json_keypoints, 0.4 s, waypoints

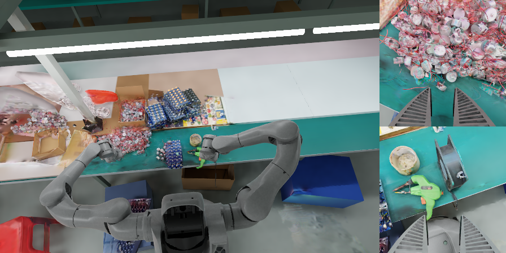R 401 -159 145, 22 -8 -97, -33 -94 0, 61. L 508 439 52, 28 11 -95, 37 -93 0, 43. Camera -114 -24 1307, 55 -3 -83, -9 -100 -3
{"right": {"points": [375.3, -149.5, 261.5, 414.9, -120.9, 144.6, 387.8, -197.5, 144.9]}, "left": {"points": [474.7, 426.6, 166.2, 519.8, 410.3, 51.8, 496.7, 468.5, 51.6]}}

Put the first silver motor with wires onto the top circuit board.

{"right": {"points": [375.2, -149.5, 261.4, 415.0, -120.5, 144.5, 387.7, -197.9, 144.9]}, "left": {"points": [483.2, 428.5, 138.4, 529.2, 411.6, 24.2, 505.3, 472.0, 24.1]}}
